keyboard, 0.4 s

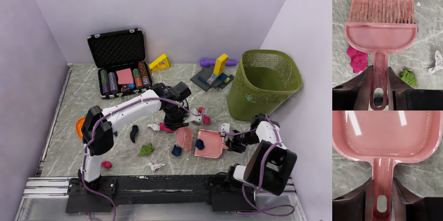R 320 893 351, -54 83 14, 22 -2 97, 26. L 60 797 404, 41 91 -10, -18 -3 -98, 21. Camera 947, 2 85 52, 100 -3 0

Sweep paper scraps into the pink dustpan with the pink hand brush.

R> r1 w1 x26 L> a50 r4 s16 q5 l1 x21
